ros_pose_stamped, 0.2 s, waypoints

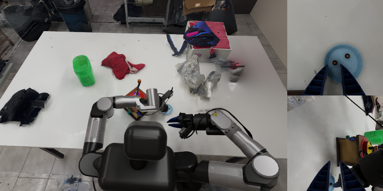R 271 -167 157, 17 79 -59, 46 46 76, 18. L 449 -146 43, 37 -33 -86, -67 -74 0, 24. Camera -130 -32 1051, 55 3 -83, 5 -100 0
right_pose: {position: {x: 0.2710, y: -0.1665, z: 0.1568}, orientation: {x: -0.252, y: -0.854, z: -0.453, w: 0.034}}
right_gripper: {position: 0.0179}
left_pose: {position: {x: 0.4494, y: -0.1458, z: 0.0432}, orientation: {x: 0.900, y: -0.349, z: 0.243, w: 0.092}}
left_gripper: {position: 0.0241}

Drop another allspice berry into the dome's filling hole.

right_pose: {position: {x: 0.2709, y: -0.1665, z: 0.1567}, orientation: {x: -0.252, y: -0.854, z: -0.453, w: 0.034}}
right_gripper: {position: 0.0177}
left_pose: {position: {x: 0.4498, y: -0.1472, z: 0.0371}, orientation: {x: 0.901, y: -0.348, z: 0.243, w: 0.093}}
left_gripper: {position: 0.0253}
